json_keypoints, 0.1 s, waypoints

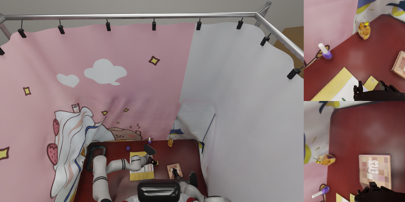R 275 -142 72, 59 10 -80, -79 -13 -60, 0. L 373 9 72, 33 -34 -88, -69 -73 2, 48. Camera -56 33 1316, 64 -2 -77, -3 -100 0
{"right": {"points": [204.1, -154.2, 167.5, 283.1, -141.0, 77.6, 267.3, -143.6, 65.6]}, "left": {"points": [332.8, 49.7, 178.0, 349.3, -15.6, 73.0, 395.9, 33.7, 71.6]}}

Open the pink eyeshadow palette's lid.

{"right": {"points": [232.8, -148.0, 189.3, 310.4, -134.6, 98.2, 294.4, -137.4, 86.4]}, "left": {"points": [352.2, 101.3, 184.6, 378.3, 42.0, 77.7, 414.8, 101.7, 76.4]}}
